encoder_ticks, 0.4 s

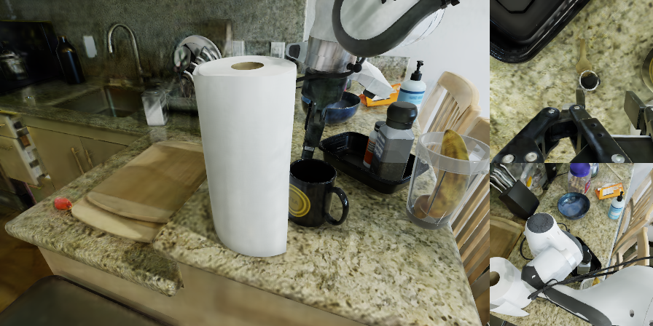R joints 22 11 -10 -110 7 127 -32, 609 150 83, 8 7 -99, -64 77 0, 45. Camera 270 566 373, 68 -51 -53, -60 -80 -2
2299,2176,1937,797,2126,3493,1685,45

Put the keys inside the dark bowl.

2294,2192,1936,782,2144,3539,1680,45
